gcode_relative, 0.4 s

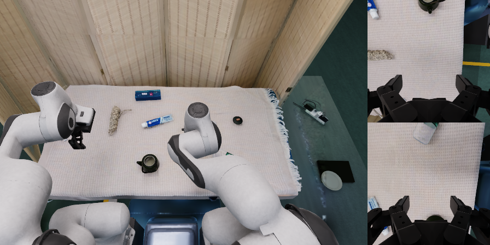R 347 -103 246, 12 0 -99, -99 -2 -12, 66. L 328 356 329, 5 -2 -100, -100 1 -5, 85. Camera -123 -46 1156, 54 -1 -84, 1 -100 2

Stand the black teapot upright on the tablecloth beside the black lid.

T1 G91 G1 X3.2 Y50.4 Z-29.0 A-0.1 B-1.6 C0.3 S58.3
T2 G91 G1 X0.2 Y0.7 Z0.3 A-0.2 B-0.1 C-0.1 S85.0
